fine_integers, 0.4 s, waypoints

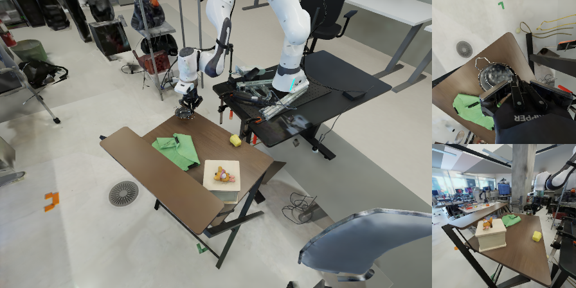R 576 -70 68, 2 0 -100, -99 17 -2, 8. Camera 892 842 895, -30 -58 -76, -89 46 0
57598,-7043,6840,-20135,23940,-195,829

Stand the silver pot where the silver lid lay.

49791,170,7697,-20187,24088,127,31
